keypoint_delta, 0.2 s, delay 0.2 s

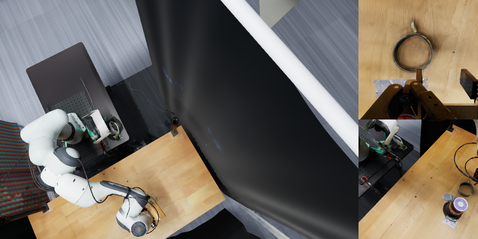R -183 1419 -276, 1 100 1, 62 0 -78, 55. Camera 1539, 0 98 22, 100 0 0

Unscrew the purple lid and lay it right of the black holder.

R435437487496501535501501462
